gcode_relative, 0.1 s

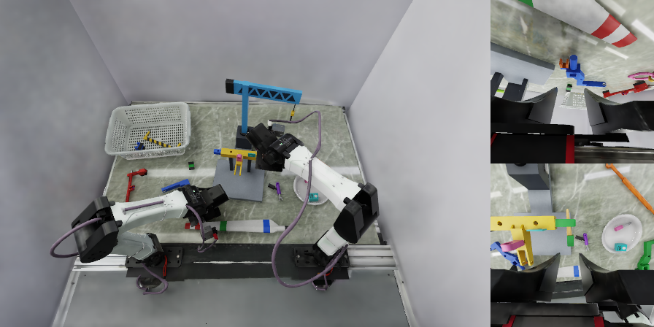R 291 -105 184, 52 -7 -85, -13 -99 0, 41. L 199 153 78, 33 8 -94, -40 91 -6, 61. Camera -150 -2 952, 50 -2 -86, 0 -100 2

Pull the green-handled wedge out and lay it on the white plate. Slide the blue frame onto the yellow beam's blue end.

T1 G91 G1 X0.0 Y0.0 Z0.0 A0.0 B0.0 C0.0 S40.9
T2 G91 G1 X0.3 Y-0.2 Z0.4 A0.0 B0.0 C0.0 S59.5
